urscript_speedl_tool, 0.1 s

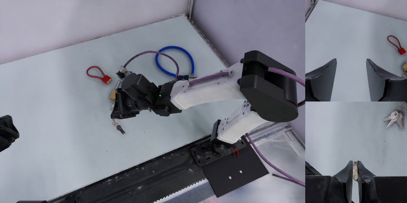R -145 608 312, -77 59 26, 63 62 46, 6. L -405 442 203, -45 16 88, 86 -17 48, 48. Camera 700, -1 86 51, 100 1 0

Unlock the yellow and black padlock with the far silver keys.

speedl(in_tool([0.035, -0.018, 0.018, 0.23, 0.22, 0.38]), a=5) # right
rq_move(255) # right
speedl(in_tool([-0.044, 0.095, 0.033, -0.36, -0.19, 0.10]), a=5) # left
rq_move(189) # left
